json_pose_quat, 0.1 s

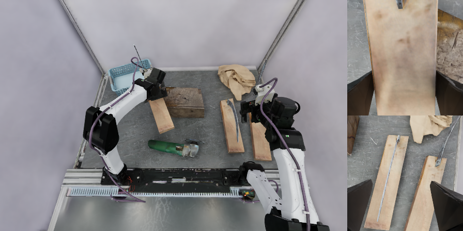R 262 -313 248, 88 7 -47, 17 -97 19, 86. L 411 145 146, 62 15 -77, 30 -95 6, 81. Camera -113 13 855, 49 3 -87, 1 -100 -3
{"right": {"position": [0.262, -0.313, 0.248], "rotation": [0.036, 0.849, 0.124, 0.512], "gripper": 0.086}, "left": {"position": [0.411, 0.145, 0.146], "rotation": [0.025, -0.929, -0.153, -0.336], "gripper": 0.081}}

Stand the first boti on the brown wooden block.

{"left": {"position": [0.418, 0.122, 0.153], "rotation": [0.081, -0.909, -0.210, -0.351], "gripper": 0.040}}
